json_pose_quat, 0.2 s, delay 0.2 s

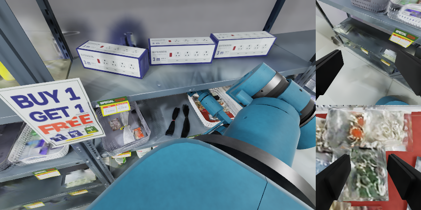R 221 -828 27, -31 -47 -83, -83 56 -1, 50. L 487 300 117, 78 0 -62, 0 -100 0, 72. Base. Head -49 46. Camera 40 -44 773, 46 -52 -72, -75 -66 0
{"right": {"position": [0.221, -0.828, 0.027], "rotation": [0.255, 0.446, -0.846, 0.142], "gripper": 0.050}, "left": {"position": [0.487, 0.300, 0.117], "rotation": [0.000, 0.901, -0.002, 0.435], "gripper": 0.072}, "base": [0.000, 0.000, 0.000], "head": [-0.855, 0.798]}

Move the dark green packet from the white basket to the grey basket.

{"right": {"position": [0.220, -0.829, 0.025], "rotation": [0.256, 0.446, -0.846, 0.142]}, "left": {"rotation": [0.001, 0.900, -0.002, 0.436]}, "head": [-0.852, 0.798]}
